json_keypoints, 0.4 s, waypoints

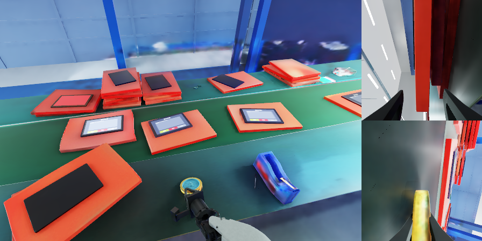R 572 33 35, 85 38 -38, 34 15 93, 16. L 316 455 66, 82 57 0, -1 1 -100, 45. Base. Camera 154 57 750, 79 1 -62, 0 -100 -1
{"right": {"points": [470.5, -11.7, 79.8, 566.0, 30.5, 18.1, 578.3, 36.0, 51.3]}, "left": {"points": [217.1, 386.2, 66.6, 315.2, 455.2, 33.5, 315.9, 454.7, 98.7]}, "base": [0.0, 0.0, 0.000]}

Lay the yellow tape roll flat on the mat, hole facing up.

{"right": {"points": [473.4, -9.8, 80.2, 562.6, 29.5, 4.4, 584.3, 39.0, 56.9]}, "left": {"points": [216.3, 386.7, 64.8, 315.0, 455.3, 32.7, 315.0, 454.6, 98.4]}}
